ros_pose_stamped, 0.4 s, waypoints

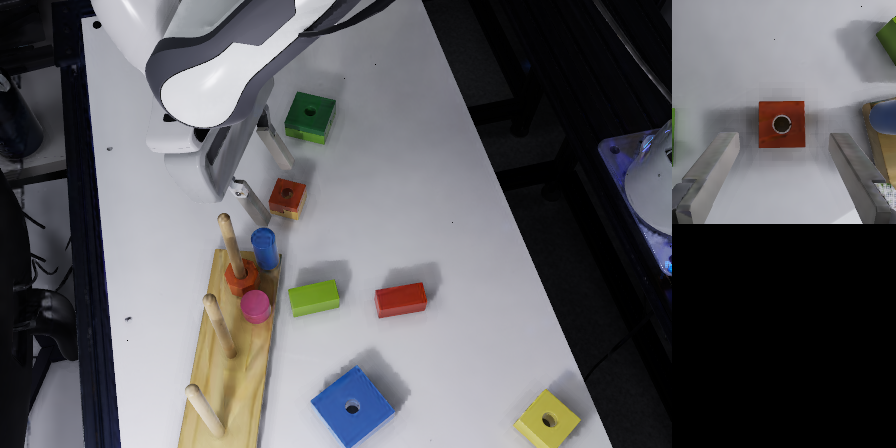R 538 -123 39, -33 21 -92, 51 86 1, 77. Camera 575 371 815, -12 -47 -87, -97 24 0
pose: {position: {x: 0.5384, y: -0.1231, z: 0.0393}, orientation: {x: -0.260, y: -0.945, z: -0.059, w: 0.191}}
gripper: {position: 0.0769}

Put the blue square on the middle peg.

pose: {position: {x: 0.4988, y: -0.0833, z: 0.1067}, orientation: {x: -0.361, y: -0.916, z: -0.063, w: 0.166}}
gripper: {position: 0.0784}
